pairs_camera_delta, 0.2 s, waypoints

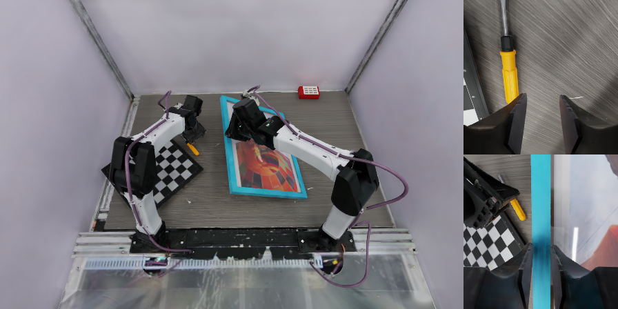R -6 -82 819, -40 -24 89, 89 15 44, 20. L -152 -74 947, -12 6 99, 74 -66 13, 35. Camera 856, -2 -50 -87

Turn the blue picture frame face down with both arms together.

R: position x=-31 y=-34 z=-6 rotation rx=+0.3 ry=-0.2 rz=+14.5 grip=-19 | L: position x=-15 y=-26 z=-82 rotation rx=+10.4 ry=+21.4 rz=-6.8 grip=+3
